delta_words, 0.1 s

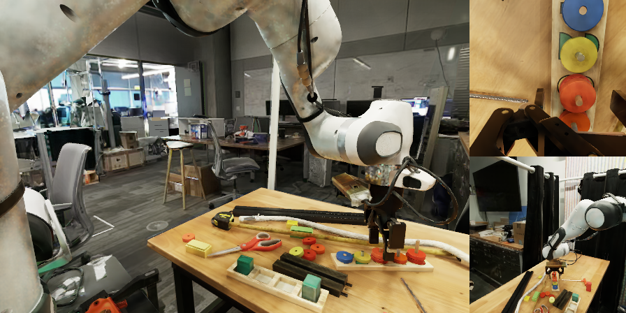R 336 348 550, 0 100 -2, 8 2 100, 66. Camera 387, 0 20 98, 100 2 0

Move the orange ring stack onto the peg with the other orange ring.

R right 2 down 1 tipaway 1 ccw 1
